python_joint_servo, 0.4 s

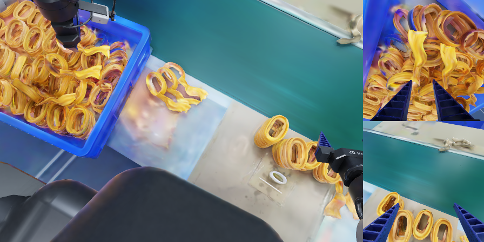R joints 2 -49 -12 -128 -52 61 -86, 432 -311 213, 76 23 -60, 30 -95 1, 103. L joints -58 81 -54 -80 87 86 130, 376 449 173, -5 5 -100, -82 -58 1, 40. Camera 143 -3 870, 22 11 -97, 44 -90 0
right.servo_j([0.027, -0.858, -0.211, -2.228, -0.902, 1.066, -1.503])
right.gripper.move(0.103)
left.servo_j([-1.020, 1.415, -0.937, -1.388, 1.518, 1.496, 2.266])
left.gripper.move(0.040)

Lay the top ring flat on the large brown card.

left.servo_j([-1.078, 1.443, -0.913, -1.444, 1.542, 1.567, 2.225])
